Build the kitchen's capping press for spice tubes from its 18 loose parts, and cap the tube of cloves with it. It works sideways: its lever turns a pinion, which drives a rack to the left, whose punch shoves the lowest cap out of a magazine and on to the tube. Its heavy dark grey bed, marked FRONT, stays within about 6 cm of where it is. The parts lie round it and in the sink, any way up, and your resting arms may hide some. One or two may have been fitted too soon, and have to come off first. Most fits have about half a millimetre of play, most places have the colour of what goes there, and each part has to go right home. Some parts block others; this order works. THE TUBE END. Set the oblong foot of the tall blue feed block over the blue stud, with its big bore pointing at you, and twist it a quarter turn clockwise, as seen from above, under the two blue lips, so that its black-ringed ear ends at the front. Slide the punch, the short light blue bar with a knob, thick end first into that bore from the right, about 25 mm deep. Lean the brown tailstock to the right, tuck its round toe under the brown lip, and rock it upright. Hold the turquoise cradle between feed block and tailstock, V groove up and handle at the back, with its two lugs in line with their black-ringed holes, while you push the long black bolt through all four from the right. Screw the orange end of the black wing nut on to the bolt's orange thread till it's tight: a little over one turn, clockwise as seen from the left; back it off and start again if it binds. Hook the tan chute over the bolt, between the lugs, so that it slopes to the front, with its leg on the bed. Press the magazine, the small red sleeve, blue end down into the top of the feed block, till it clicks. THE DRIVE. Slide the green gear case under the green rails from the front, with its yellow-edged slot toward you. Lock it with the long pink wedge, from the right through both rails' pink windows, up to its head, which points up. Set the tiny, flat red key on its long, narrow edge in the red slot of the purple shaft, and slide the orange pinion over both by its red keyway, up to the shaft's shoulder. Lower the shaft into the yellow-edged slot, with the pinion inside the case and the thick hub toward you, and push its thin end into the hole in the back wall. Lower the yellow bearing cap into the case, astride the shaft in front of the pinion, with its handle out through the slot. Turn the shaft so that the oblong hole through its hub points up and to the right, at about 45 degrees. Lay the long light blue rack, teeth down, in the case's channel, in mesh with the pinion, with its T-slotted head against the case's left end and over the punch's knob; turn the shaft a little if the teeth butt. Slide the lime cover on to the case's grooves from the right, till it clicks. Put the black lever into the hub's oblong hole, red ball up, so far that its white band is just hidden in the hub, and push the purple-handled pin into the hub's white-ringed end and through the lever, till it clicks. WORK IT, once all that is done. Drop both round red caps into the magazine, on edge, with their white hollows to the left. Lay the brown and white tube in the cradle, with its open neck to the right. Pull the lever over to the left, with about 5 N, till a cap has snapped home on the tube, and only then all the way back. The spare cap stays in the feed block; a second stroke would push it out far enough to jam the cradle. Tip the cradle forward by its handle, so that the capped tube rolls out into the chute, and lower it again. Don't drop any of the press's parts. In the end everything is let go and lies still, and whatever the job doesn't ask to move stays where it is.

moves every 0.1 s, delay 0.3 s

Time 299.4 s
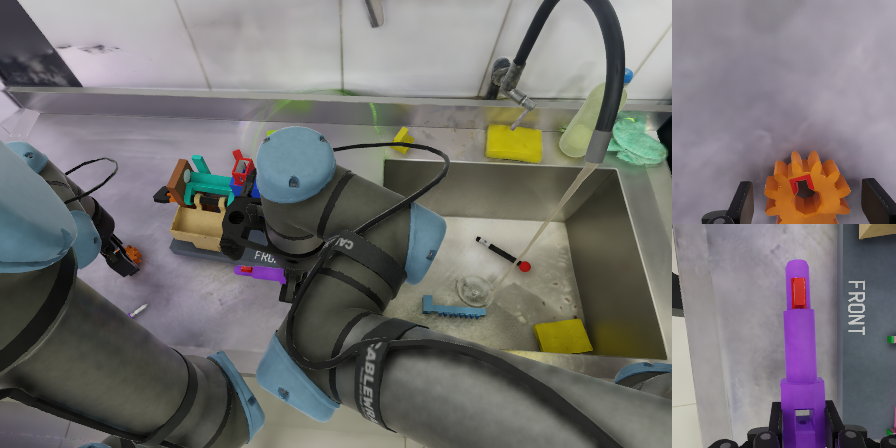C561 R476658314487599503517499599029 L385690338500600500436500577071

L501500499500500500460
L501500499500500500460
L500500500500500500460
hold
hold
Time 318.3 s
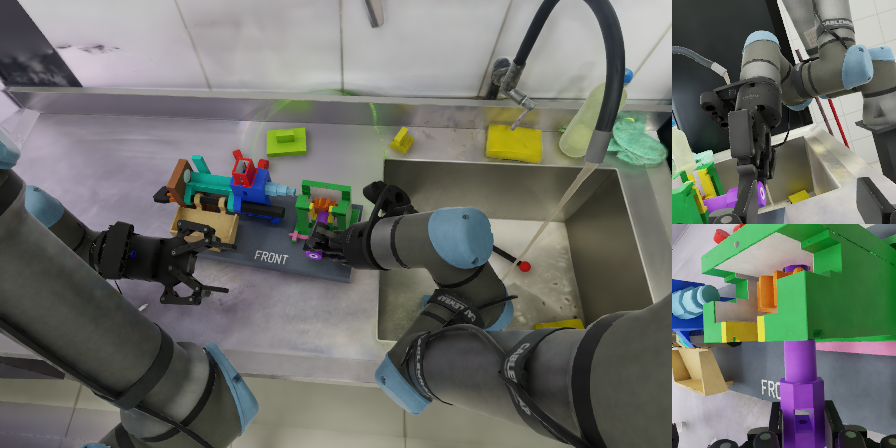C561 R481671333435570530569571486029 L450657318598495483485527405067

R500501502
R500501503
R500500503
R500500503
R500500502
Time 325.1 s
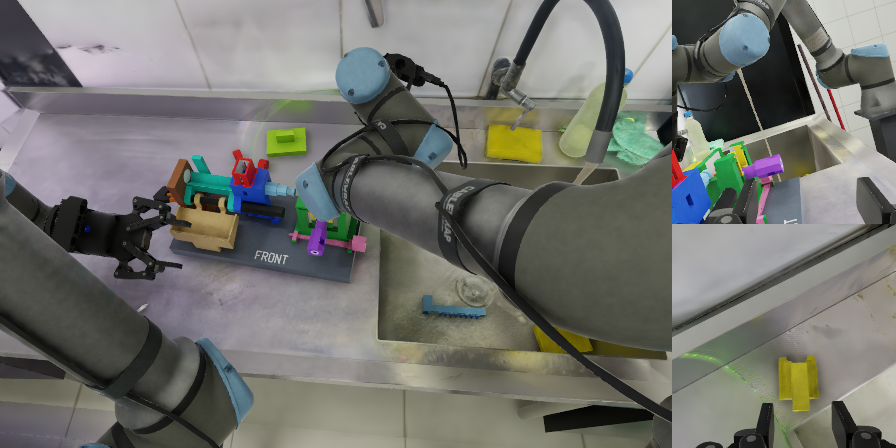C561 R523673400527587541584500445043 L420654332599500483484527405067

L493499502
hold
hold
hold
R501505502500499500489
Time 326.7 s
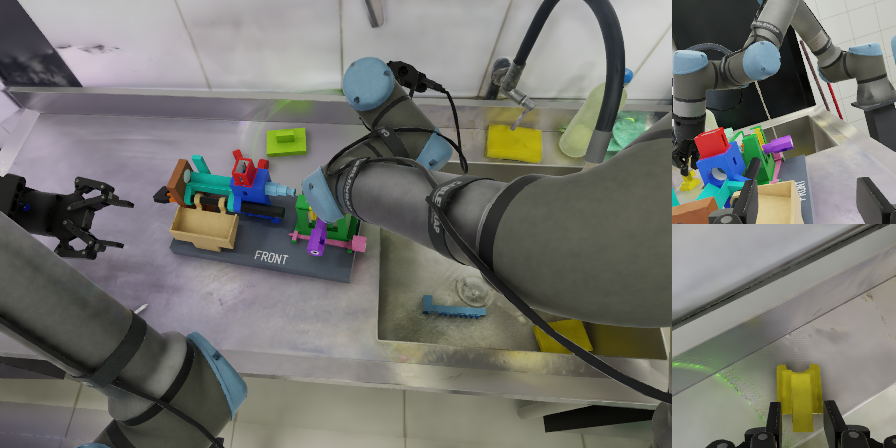C561 R525680403527587542584500446032 L404652337599502484484527405067

R500502501
R501503501
R500502501
R500502501500500500468
R500501500500500500468
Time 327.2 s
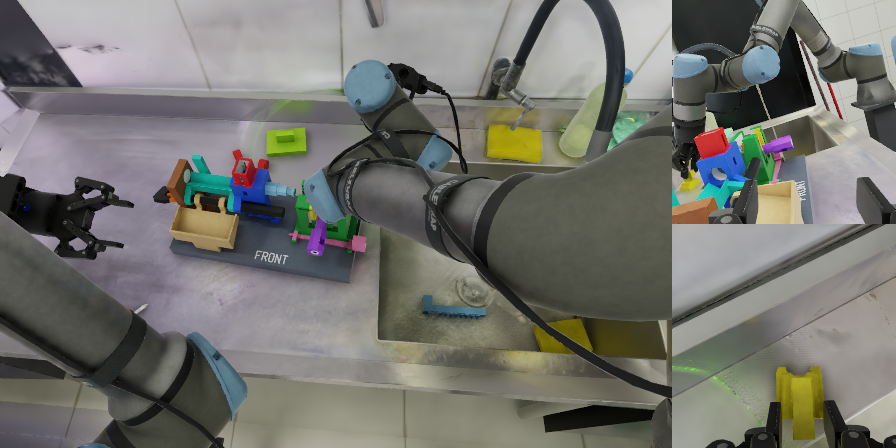C561 R526681404527587542584500446032 L404652337599502484484527405067

R500500500500500500470
R500500500500500500485
R500500500500500500485
R500500500500500500485
hold
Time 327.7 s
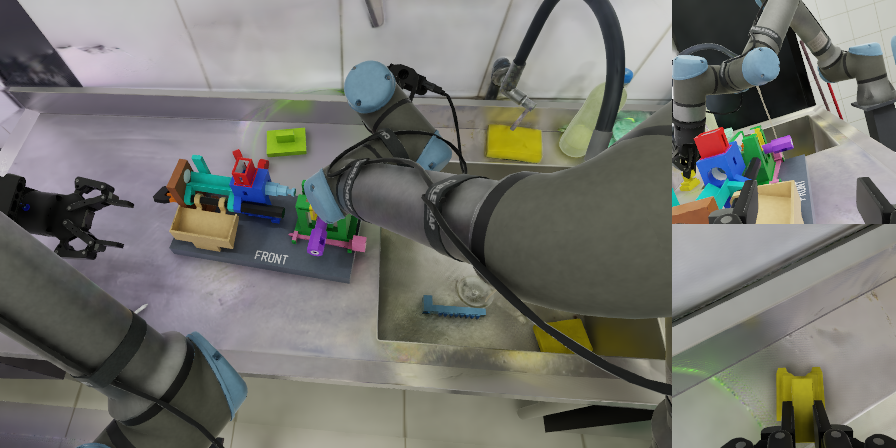C561 R526682404527587541584500446015 L404652337599502484484527405067

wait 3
R500494500
R500489500
R500483500
R499482501
R499487501
R499493501
R500497500
R500497500
R500498500
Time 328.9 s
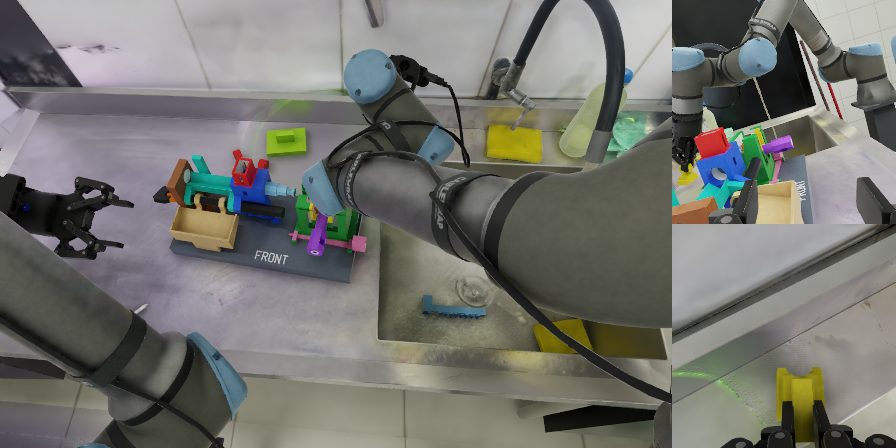C561 R526677404527587541584499446015 L404652337599502484484527405067

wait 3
R499499500
R498497499500498498490
R496495498500494497490
R494492496499490495490
R493491494498488493490
R491488493498485491490
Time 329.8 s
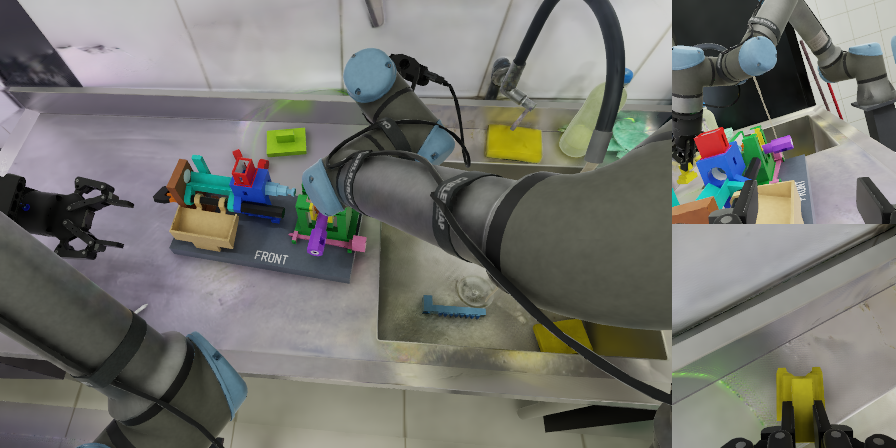C561 R526676404528586542585498448015 L404652337599502484484527405067

R490487492497483489490
R488484490497480488490
R487483489497478487490
R486481488497476486490
R486480488496475485490
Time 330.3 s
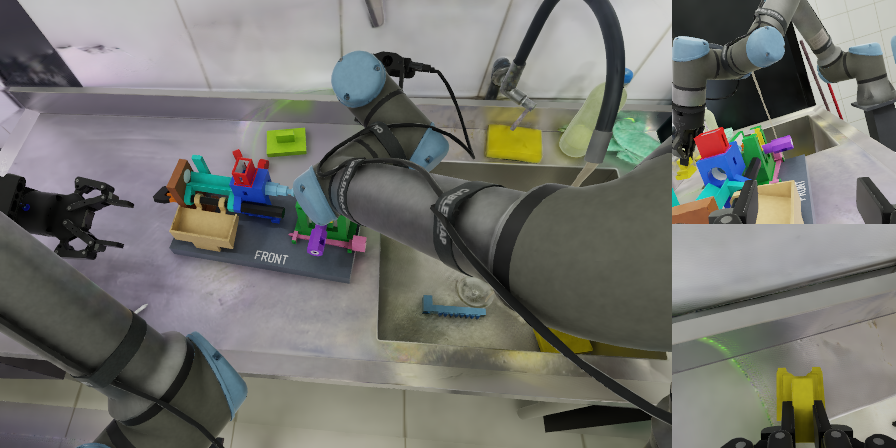C561 R522670401529584546594484469015 L404652337599502484484527405067

R486479486495474483490
R486478485495473482490
R485478484495472481490
R485477484496472480490
R485477484495472479490
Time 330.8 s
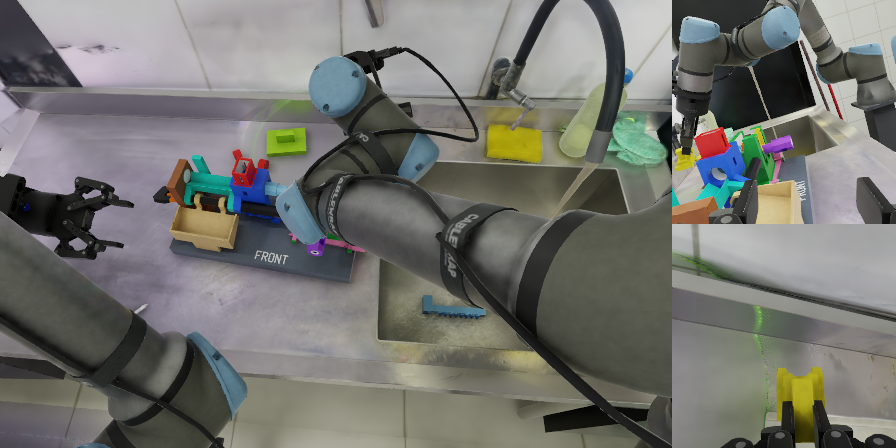C561 R516661395530580552591460509015 L404652337599502484484527405067

R486477483495472479490
R486477483495472479490
R487477482495472479490
R487477483495473478490
R488478483495474478490
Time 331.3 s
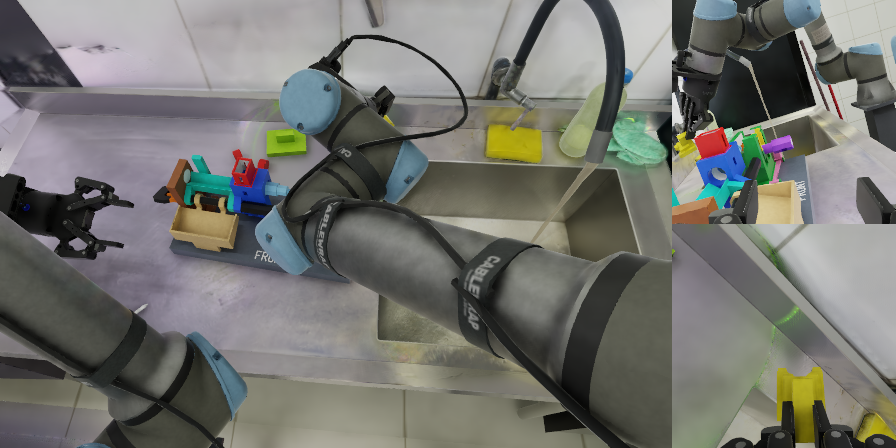C561 R510652389530575559566439544015 L404652337599502484484527405067

R488479483496475478490
R490480483496476479490
R490481484496477480490
R491483485496479481490
R492484486497481481490
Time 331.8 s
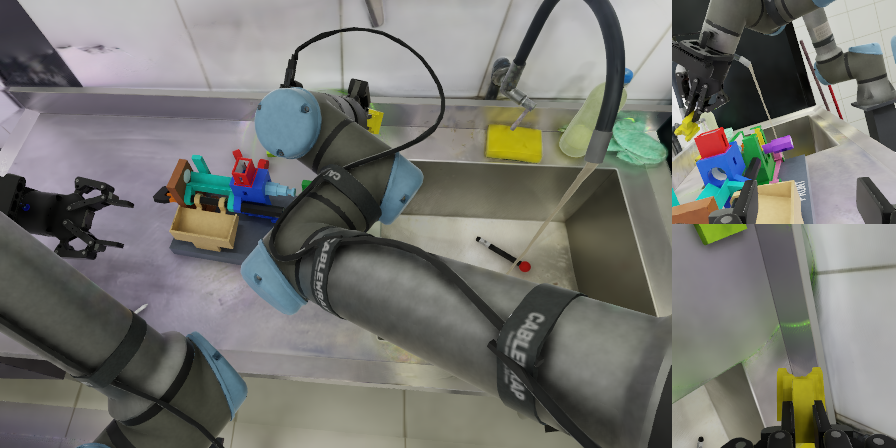C561 R505642381529570566519429567015 L404652337599502484484527405067

R493485487497483482490
R494487489497484484490
R494489490497486487490
R496491491498488489490
R496492493499491491490
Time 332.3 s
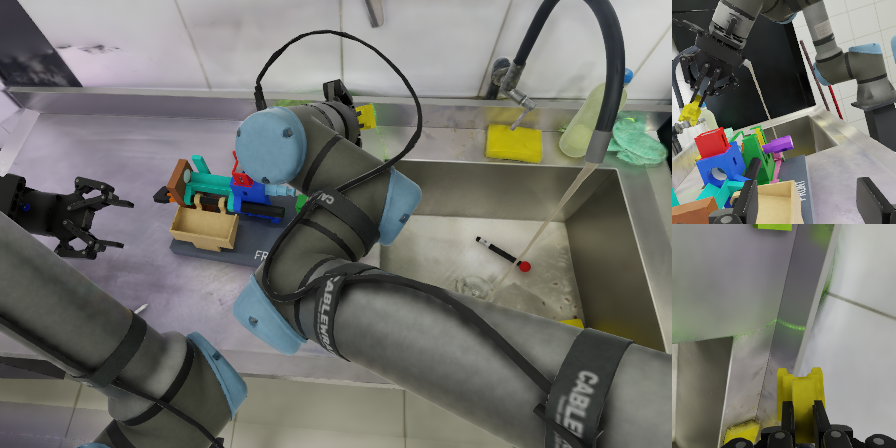C561 R501633374527565571474434571015 L404652337599502484484527405067

R497495495499494493490
R498497497499496496490
R499499498
hold
hold
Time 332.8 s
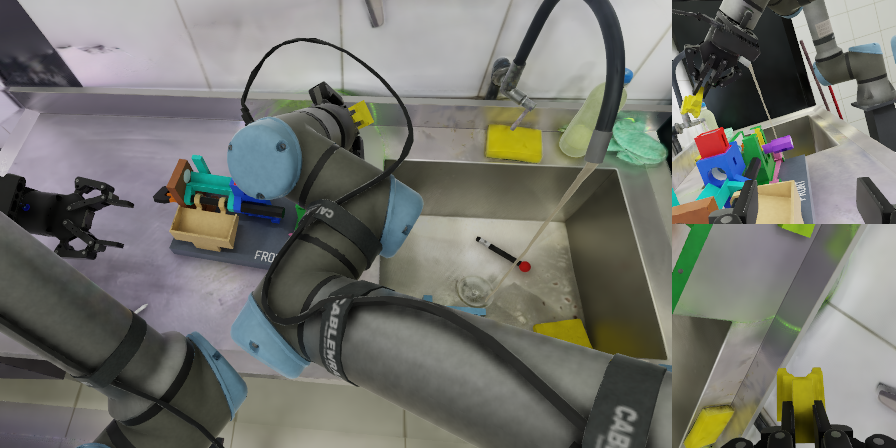C561 R500630371526563573456441567015 L404652337599502484484527405067

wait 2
R497502497500498497490
R491508488499492491490
R484516476498484482490
R477523464497477475490
R475524457497473469490
R475524454498471467490
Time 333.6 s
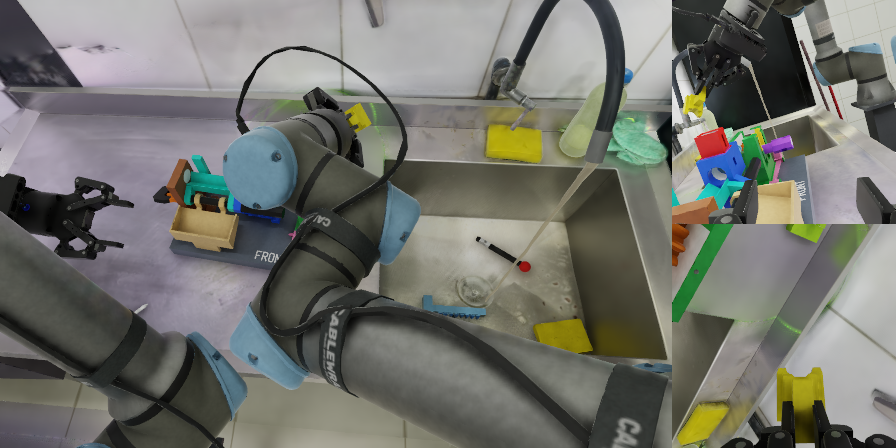C561 R497632367525562574444446564015 L404652337599502484484527405067

R478522455499471467490
R482519459499474470490
R486513467500479475490
R492508479500487484490
R497503490501494493490
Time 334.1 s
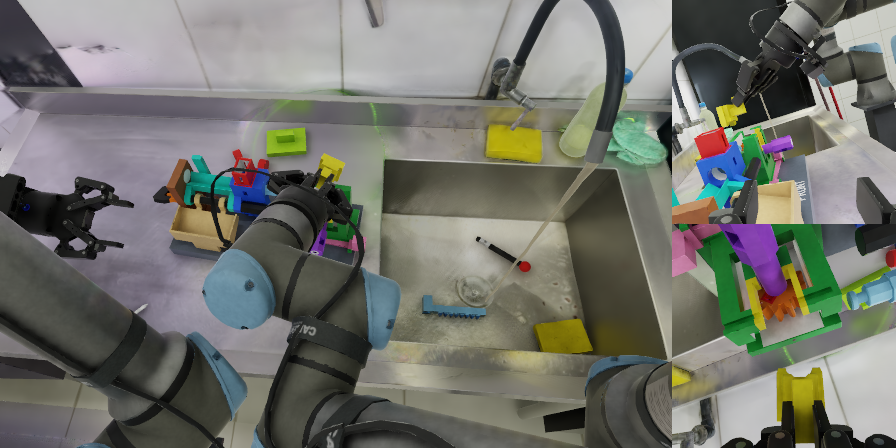C561 R486643348520553582406487531015 L404652337599502484484527405067

R499500498
hold
hold
hold
hold
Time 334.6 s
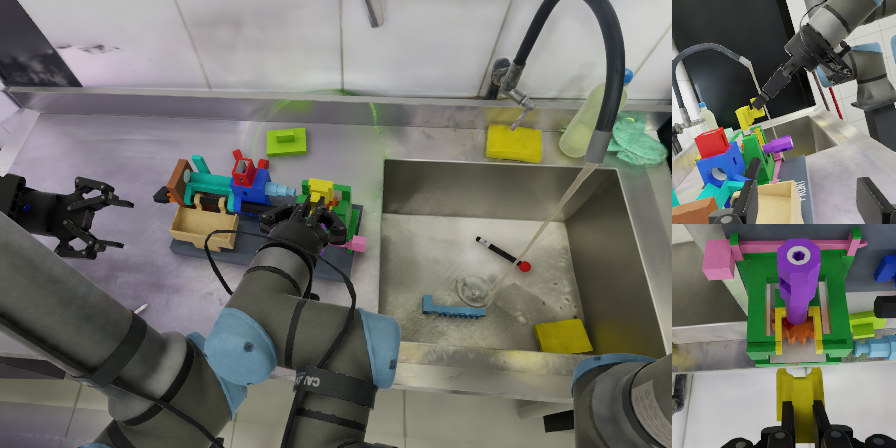C561 R484645342517550585402500520015 L404652337599502484484527405067

R500503501
R500507501499500500490
R501510501
R501511500
R501510500
R500510499
R500509499
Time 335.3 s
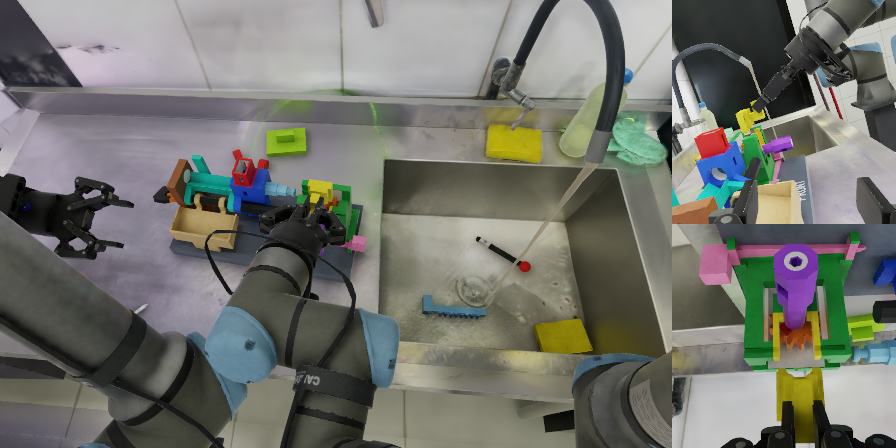C561 R484647343517551584402500520015 L404652337599502484484527405067

R500509498
R500509498
R500510498
R500509499
R500508499
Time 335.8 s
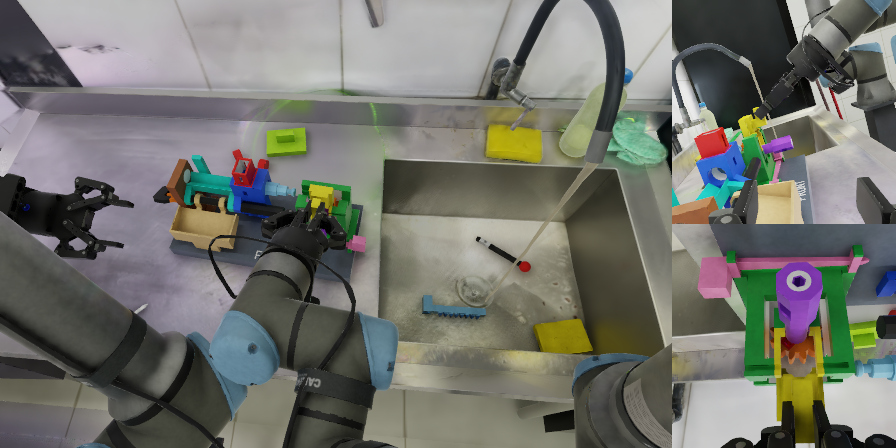C561 R484651342517551584402500520015 L404652337599502484484527405067

R500507499
R500507499
R500507499
R500506499
R500506499
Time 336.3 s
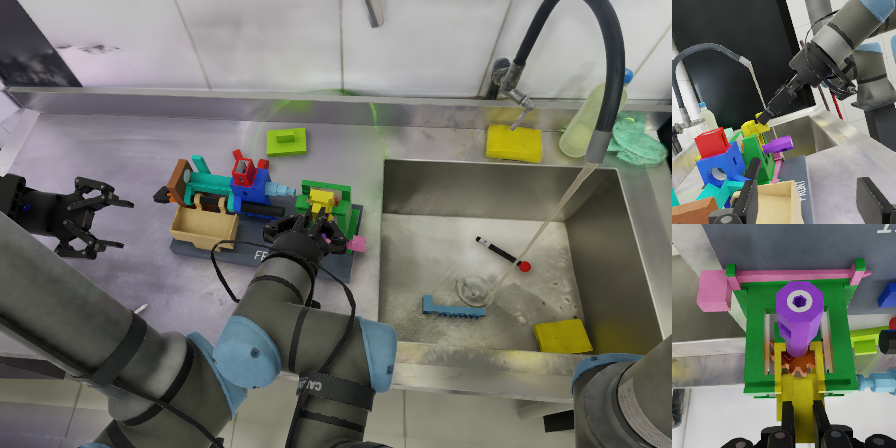C561 R484654342517551584402500520015 L404652337599502484484527405067

R500505500
R500505500
R500505500
R501505499
R501504499
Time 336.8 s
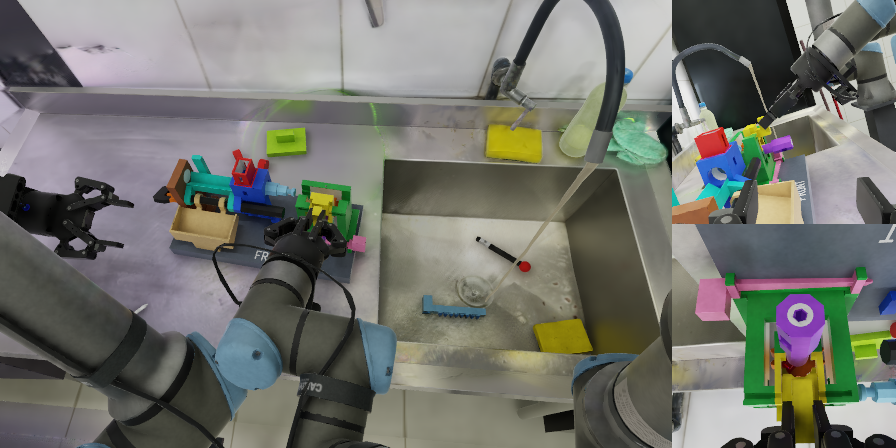C561 R484656342517551584402500520015 L404652337599502484484527405067

R501503499
R500503500
R500504500
R500504500
R500504499
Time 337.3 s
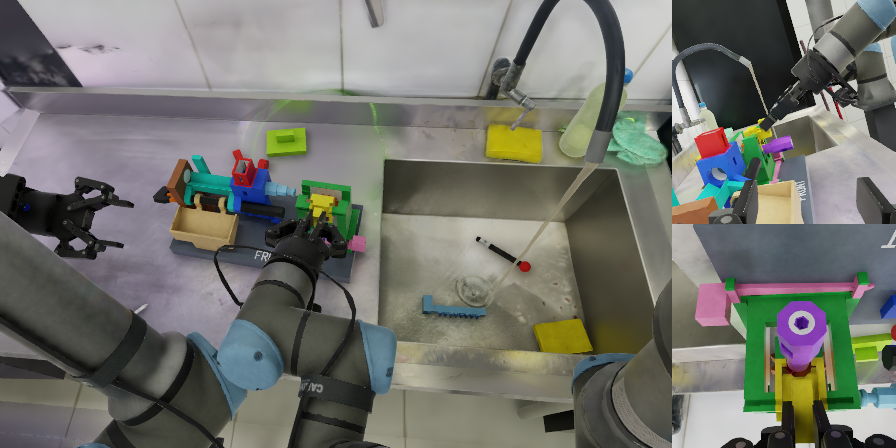C561 R484657342517551584402500520015 L404652337599502484484527405067

R500504499
R501504499
R500504500
R500504500
R500503500
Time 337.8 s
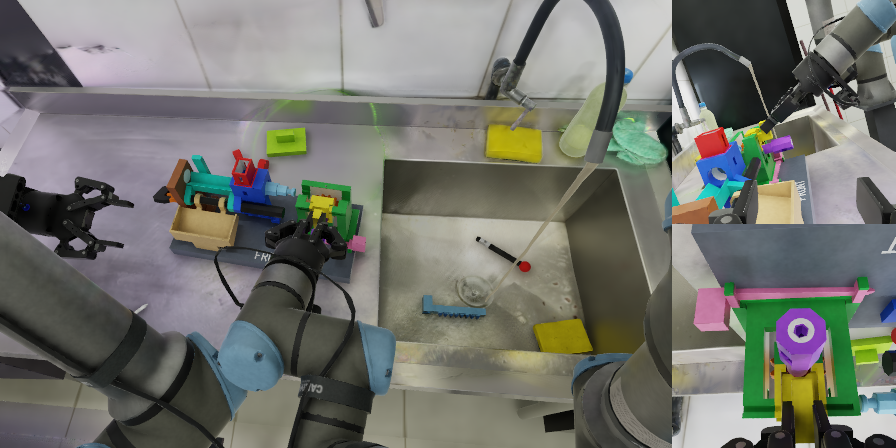C561 R484658342517551584402500520015 L404652337599502484484527405067

hold
hold
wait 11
R501501499500500499514
R501501499500500499514
R501501499500500499514
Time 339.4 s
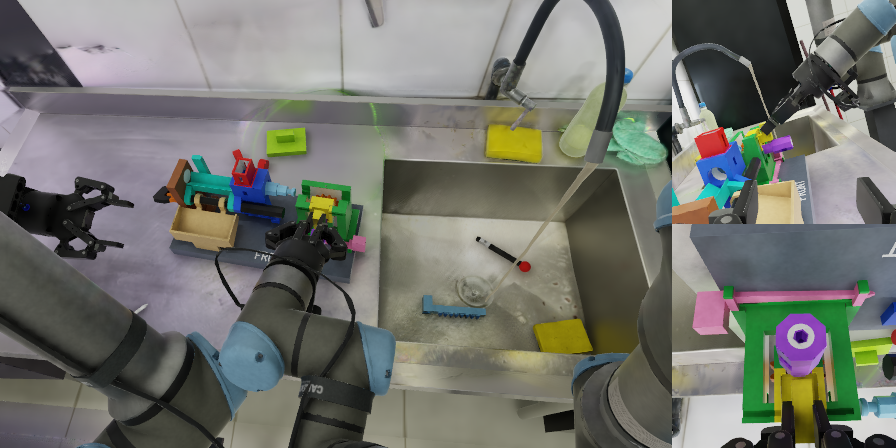C561 R484659342517551585402500520015 L404652337599502484484527405067

R500501500500500500505
hold
hold
hold
hold
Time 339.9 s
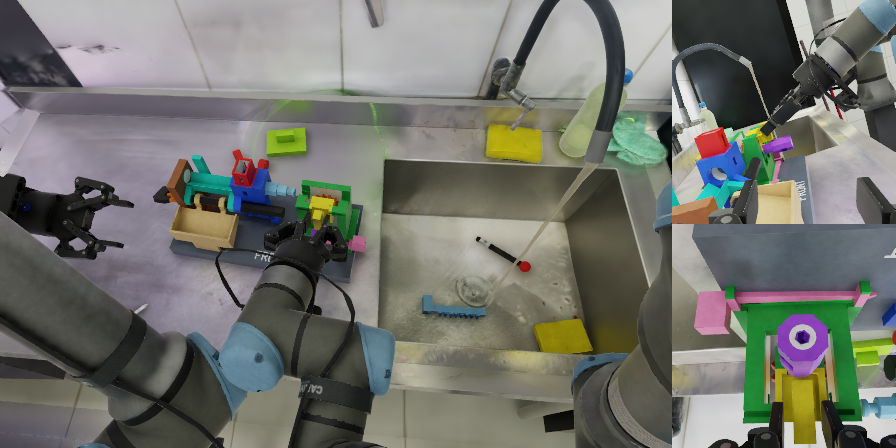C561 R484659342518550585402501520029 L404652337599502484484527405067

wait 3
R499497495
R498494490
R497492488
R497491488
R497491488
R497491489
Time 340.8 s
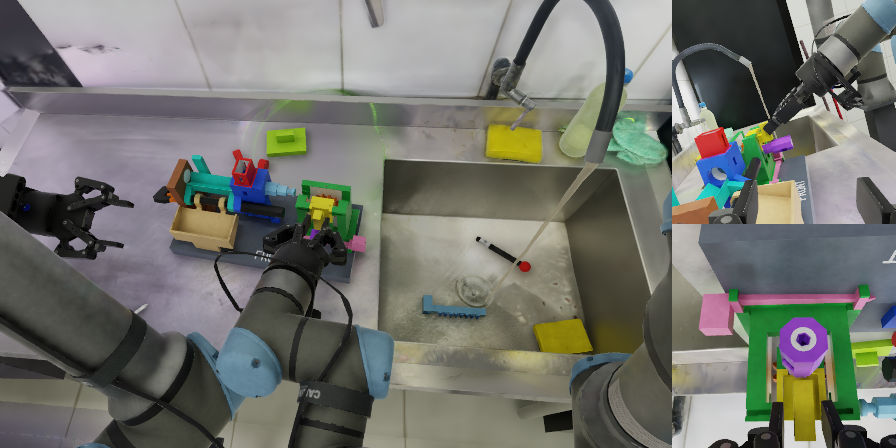C561 R484658340518550584402501520029 L404652337599502484484527405067

R498495494
R499497498
R499498500
R499498500
hold
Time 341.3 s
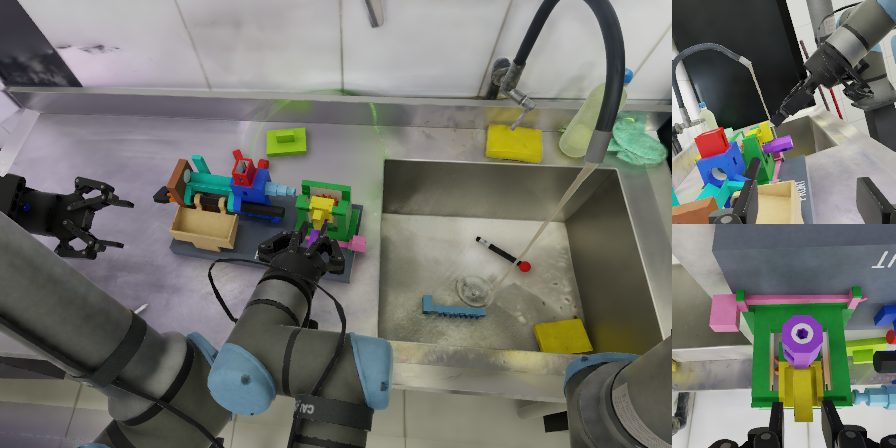C561 R483656336518550584402501520029 L404652337599502484484527405067

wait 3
R507499494496498495500
R522499484488494485500
R529499479484492481500
R520500486489494487500
R507501495497498496500
hold
hold
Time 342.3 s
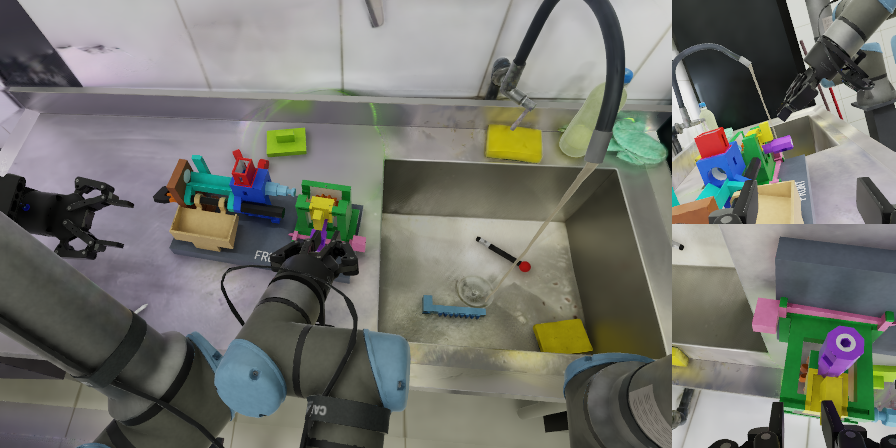C561 R490655330521559578403520511029 L404652337599502484484527405067

hold
hold
R507506504497501497500
R525518512490505492500
R552535520479511486500
R576548522469515482500
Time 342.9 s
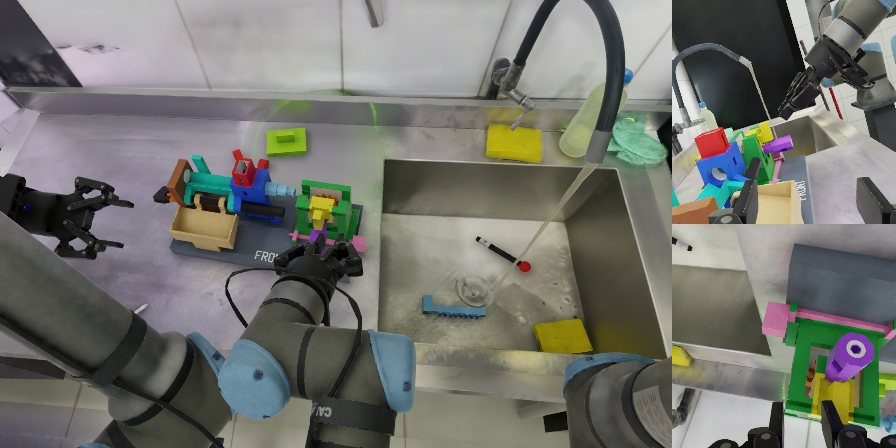C561 R491656330522559578403521511029 L404652337599502484484527405067

R591554516460518482500
R596552507456519486500
R591545496455520492500
R578535489459519498500
R558524486467516502500
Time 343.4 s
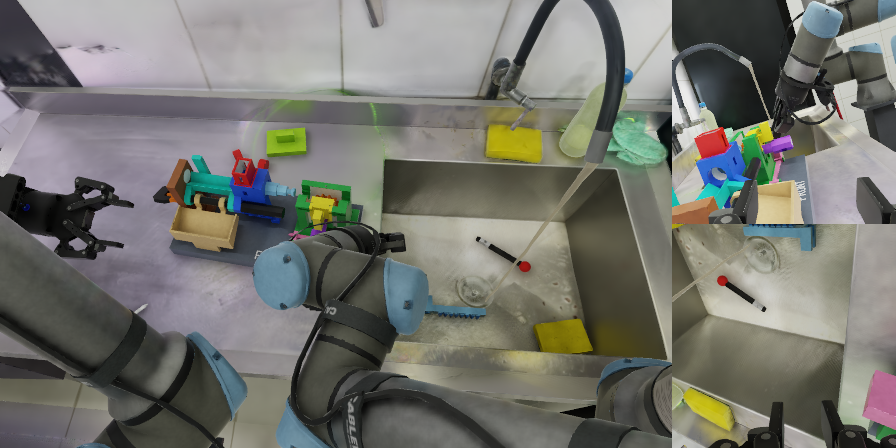C561 R523676337551578535414550514029 L404652337599502484484527405067

R535514489479511503500
R515506495491505502500
R503501499
hold
hold
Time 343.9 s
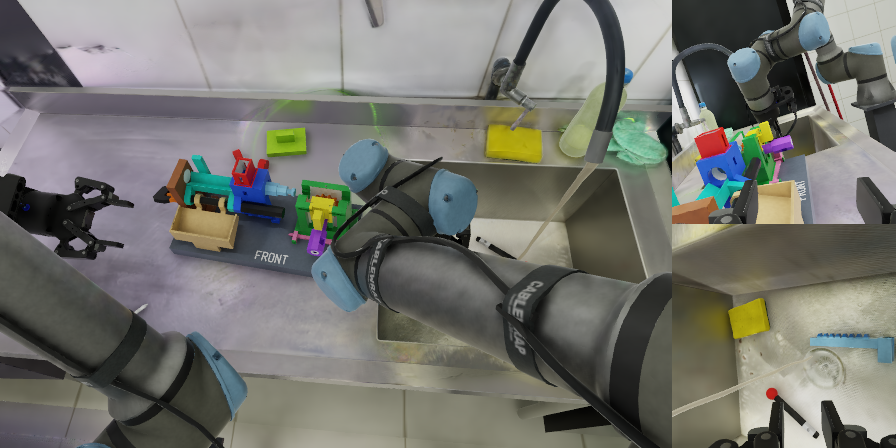C561 R547686333553583486417555508029 L404652337599502484484527405067

hold
R499507501498501502500
R497528503492503507500
R494557506485505514500
R493582509480506522500
R493596511479507529500
R495598513481507533500
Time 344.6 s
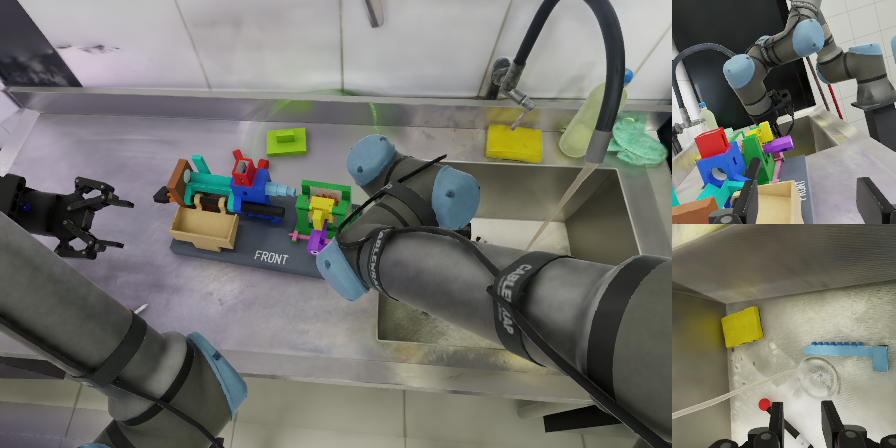C561 R546695334546586477413549506029 L404652337599502484484527405067

R498591512486506532500
R501574510491505528500
R502549507495503519500
R501522503498502509500
R500506501
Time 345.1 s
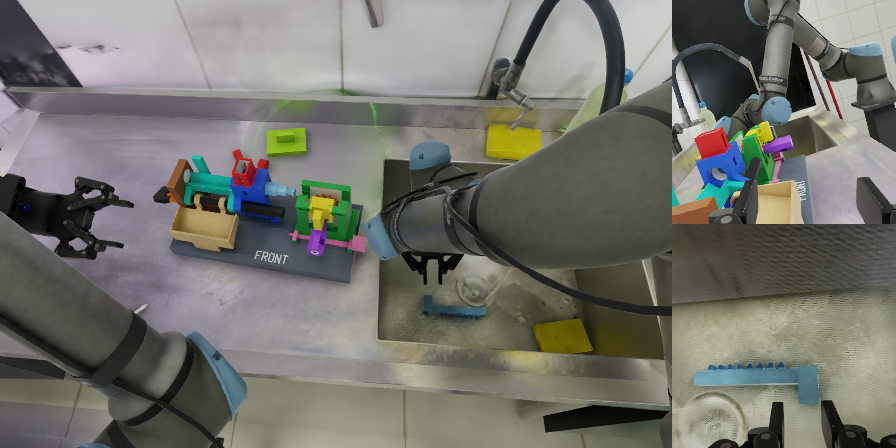C561 R544732338505588453401510507029 L404652337599502484484527405067

hold
hold
hold
R499505498501500500509
R499510495501500501509
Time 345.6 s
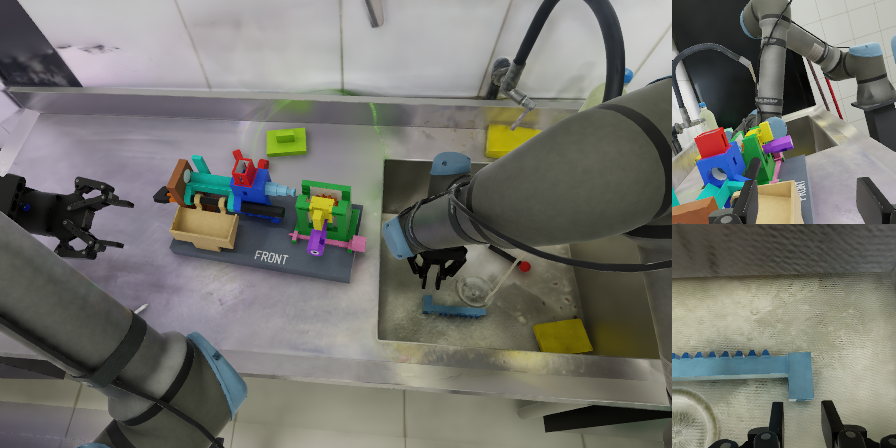C561 R544741339494586450400498509029 L404652337599502484484527405067

R499514491501500500508
R499515490
R499514491
R500512493
R500510493
R500510493
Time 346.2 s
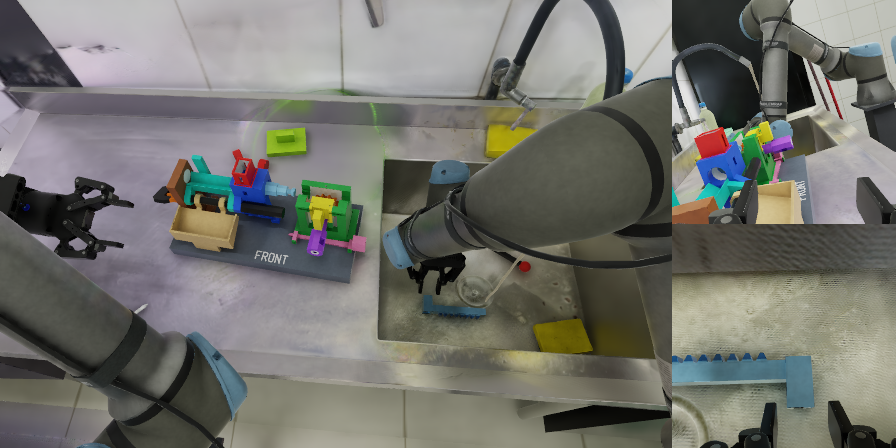C561 R544746337493587452400497509038 L404652337599502484484527405067

R500508494
R500505496
R500503498
R500504497
R500503498500500500462
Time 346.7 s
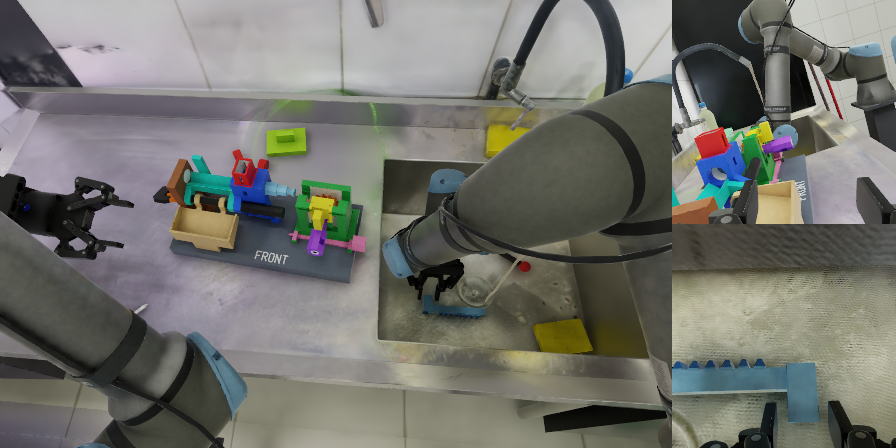C561 R544749335493587452400497509038 L404652337599502484484527405067

R500502499500500500462
R500501499499500500464
R500501499499500500478
R500501499500500500478
R500501499500500500478
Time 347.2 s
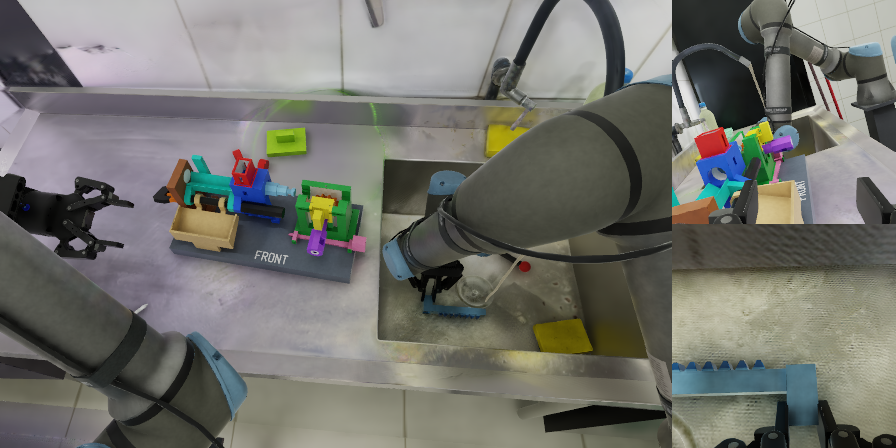C561 R544750335493587452400498509022 L404652337599502484484527405067

hold
hold
hold
hold
R501496499
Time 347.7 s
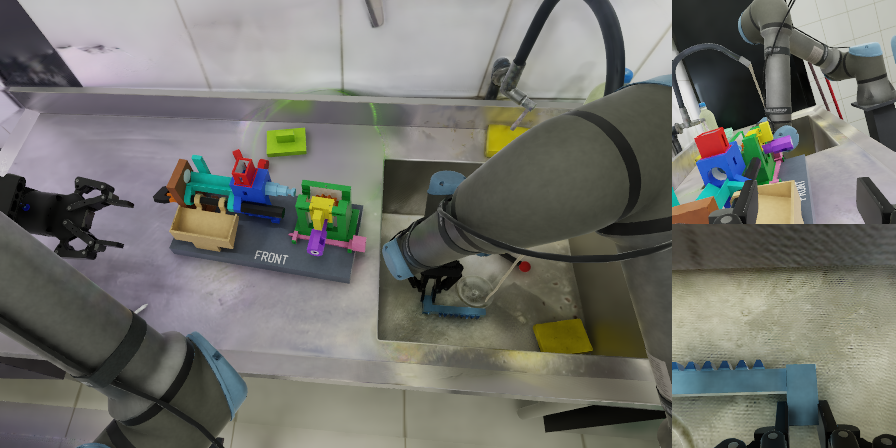C561 R543750334493587451400497509022 L404652337599502484484527405067

R501492499
R501487499
R499483502
R499486502
R499487502
R500489501
R500491501
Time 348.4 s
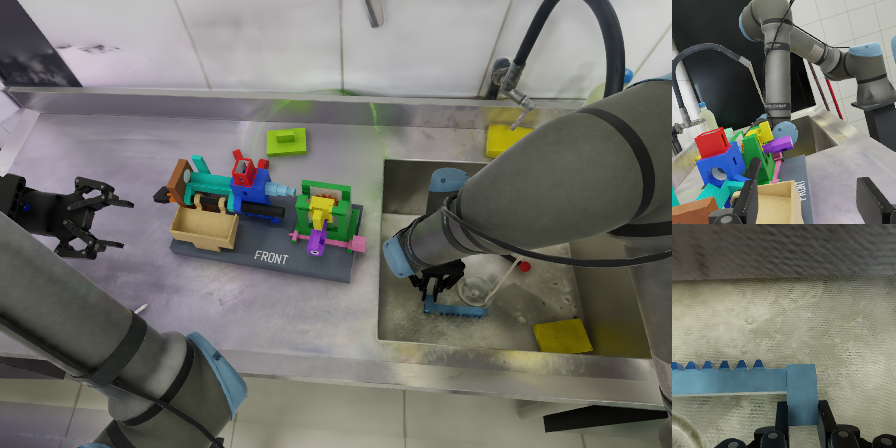C561 R544745334494587451400498509022 L404652337599502484484527405067

R500495501
R500498501
R500498501
R500498501
R500498501
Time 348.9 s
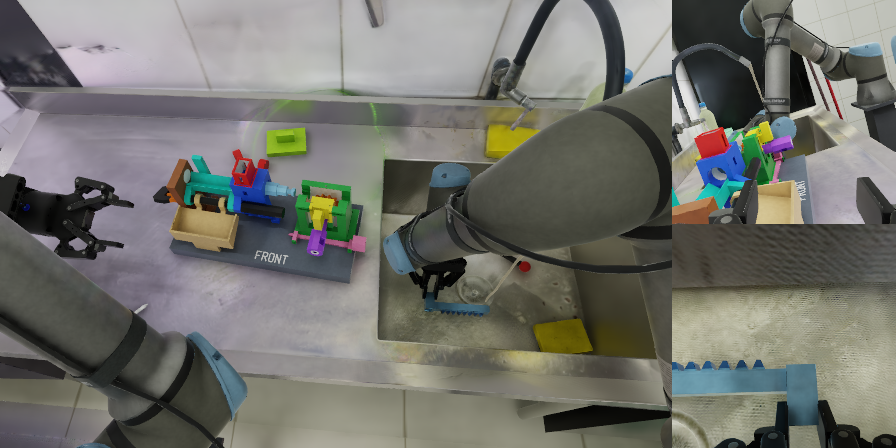C561 R544743334494587451400498509022 L404652337599502484484527405067

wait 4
R500494504501499499490
R499477515505497497490
R499452530511495493490
R498424543517494489490
R500401549521494487490
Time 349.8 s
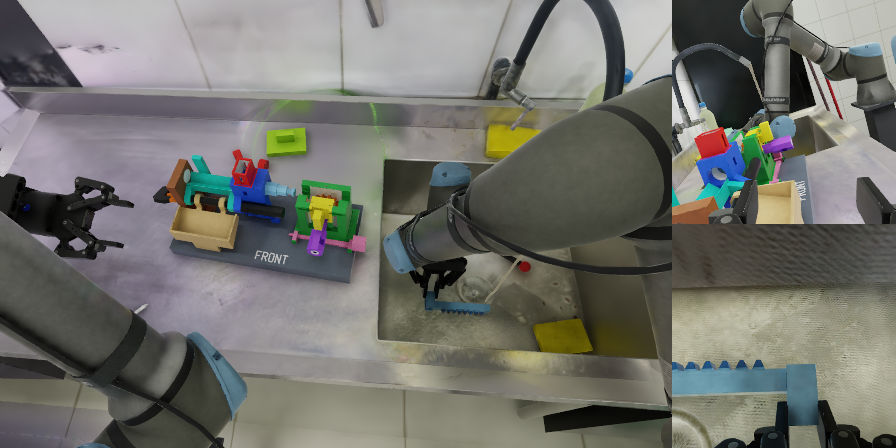C561 R544740336495588452400499508022 L404652337599502484484527405067

R501381549524494486490
R504366546527494486490
R507358537529495486490
R511359527529496487490
R514368516527498490490
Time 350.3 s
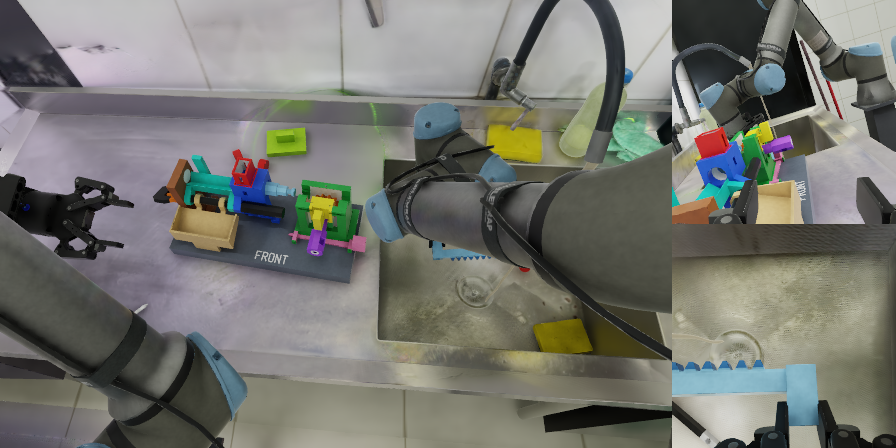C561 R545696356517597483402517501022 L404652337599502484484527405067

R515385508523499492490
R514410502518500495490
R509443500512500497490
R504475500505500499490
R500494500
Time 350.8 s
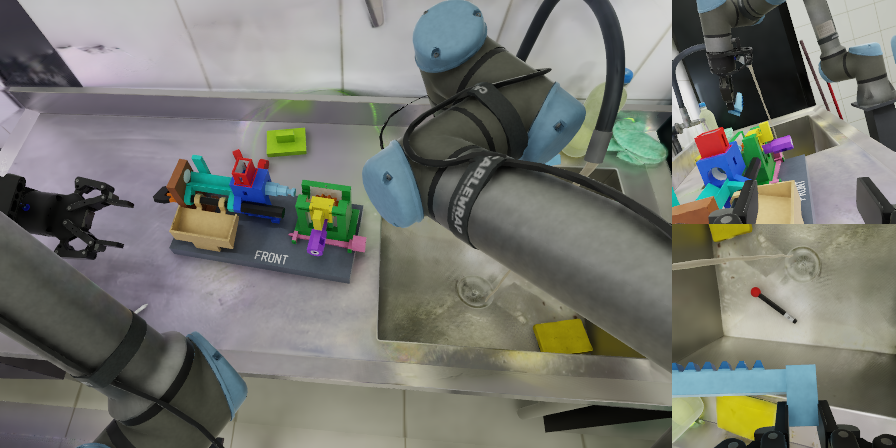C561 R551640363533592522405532507022 L404652337599502484484527405067

hold
hold
hold
R491503504503500499490
R468509512509500498490
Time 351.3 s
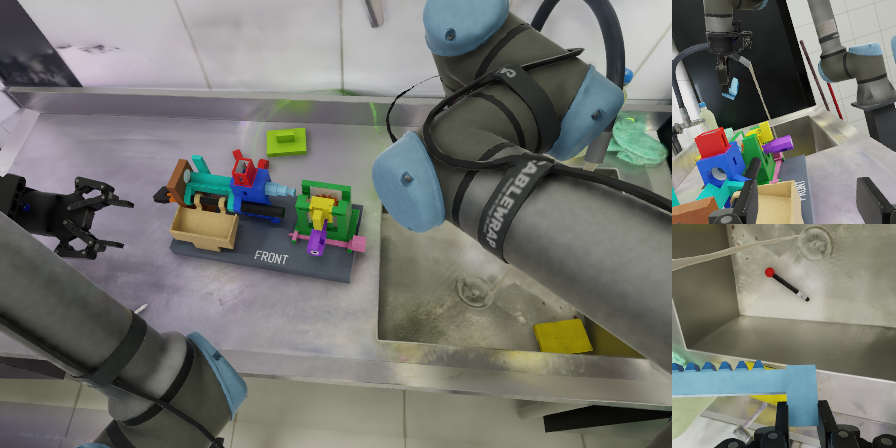C561 R552633363534591526406532509022 L404652337599502484484527405067

R435517521518499498490
R403523522527499499490
R379524513533498503490
R367521497536498507490
R369517480535497512490
R384513467532496515490
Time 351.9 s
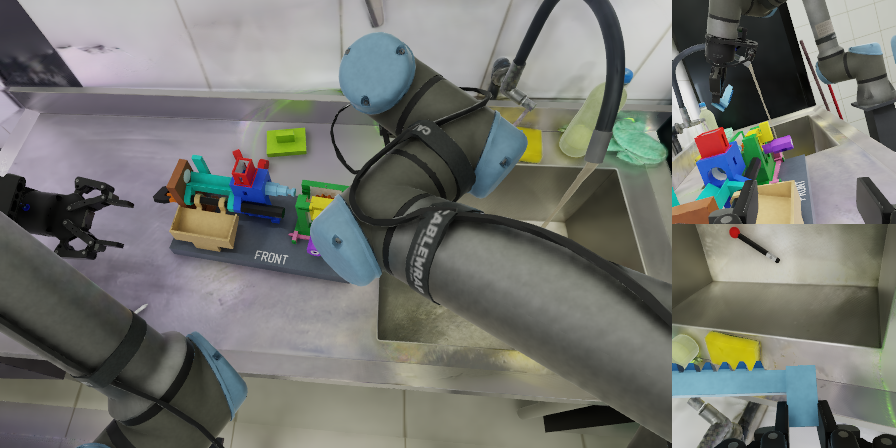C561 R528639370535581548406531516022 L404652337599502484484527405067

R409509463525496515490
R442505472516497511490
R474502486507499505490
R494502497
hold
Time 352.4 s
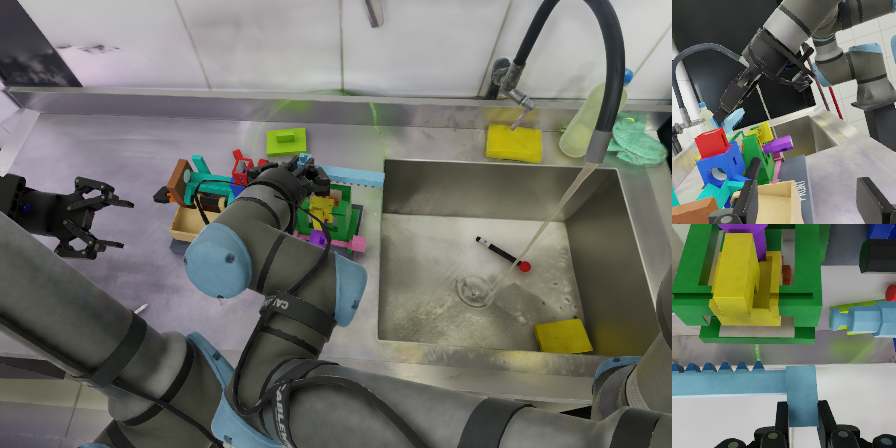C561 R474645359517552584402501520022 L404652337599502484484527405067

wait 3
R500502499
R500503498501499500490
R500504498
R499504498
R499503499
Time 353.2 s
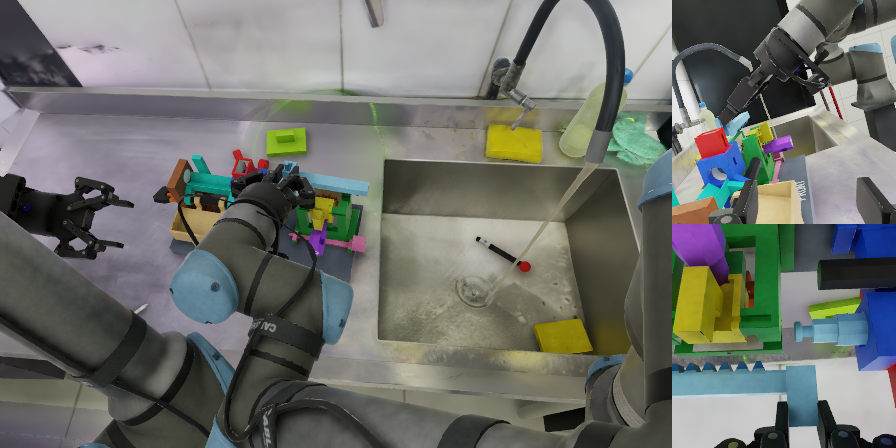C561 R472645358517551585402500519022 L404652337599502484484527405067

R499503499500499500490
R500503499
R500504499
R500504499
R499503499
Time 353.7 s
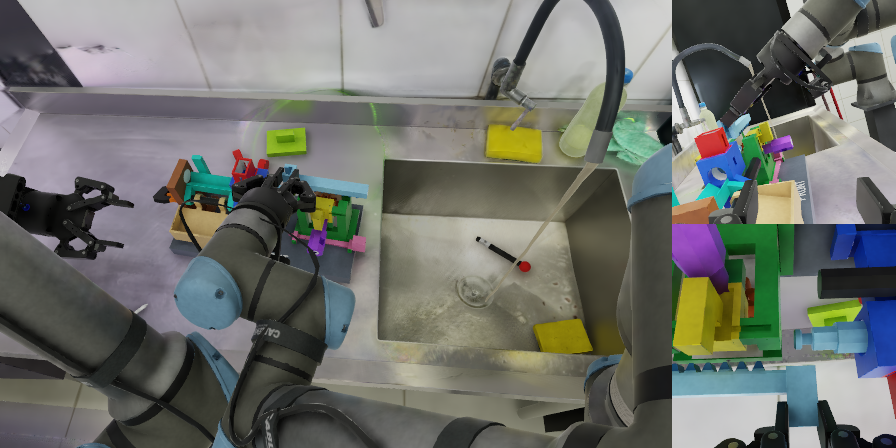C561 R472647357515550585402500518022 L404652337599502484484527405067

R499503499
R499502499
R500503499
R500502499
R500503500
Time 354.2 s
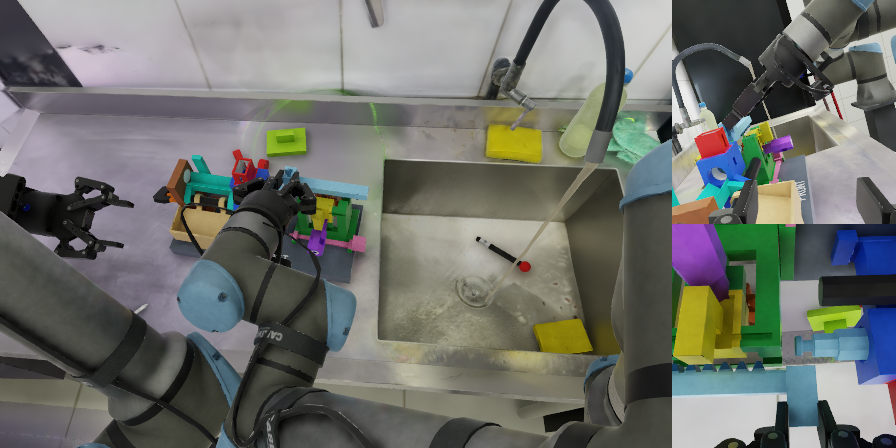C561 R472648357515550585402500518022 L404652337599502484484527405067

R499503500
R499503500
hold
hold
hold
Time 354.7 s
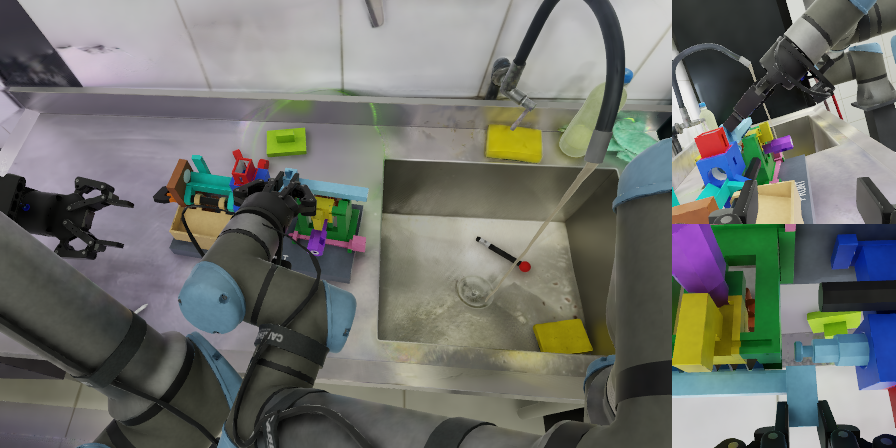C561 R472649357515550585402500518022 L404652337599502484484527405067

hold
R500502500
R500503499501499500490
R500504499
R500504499
R499503500
R499502500
R499502500
